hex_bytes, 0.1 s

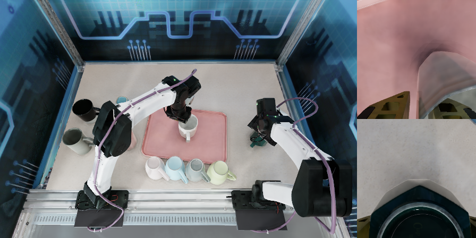R 366 772 382, 35 87 34, 70 -1 -71, 77. L 2 755 431, 6 100 8, 92 -3 -40, 17. Camera 850, -1 87 50, 100 1 0

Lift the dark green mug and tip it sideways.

7FB8008037FF80A7FD6F18008008007F57FD7FC920
